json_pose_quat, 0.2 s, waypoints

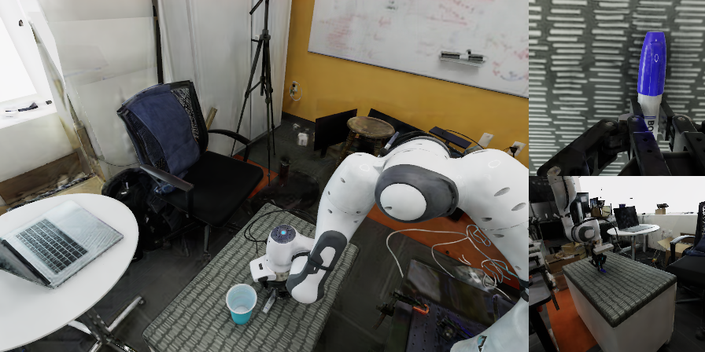R 538 7 16, -1 0 -100, -100 0 1, 20. Camera 360 471 951, 38 -68 -62, -85 -52 6
{"arm": {"position": [0.538, 0.007, 0.016], "rotation": [0.002, 0.709, -0.705, -0.001], "gripper": 0.020}}

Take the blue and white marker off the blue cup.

{"arm": {"rotation": [0.002, 0.709, -0.706, -0.002], "gripper": 0.060}}
